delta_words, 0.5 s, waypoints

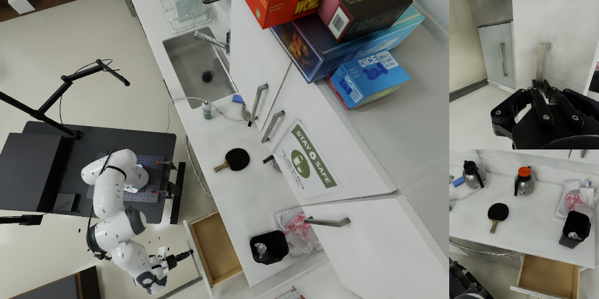R -214 1414 -229, 77 55 32, 51 -83 21, 17. Camera 1296, 0 95 31, 100 0 0

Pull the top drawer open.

R left 27 up 4 near 12 ccw 1 close 17
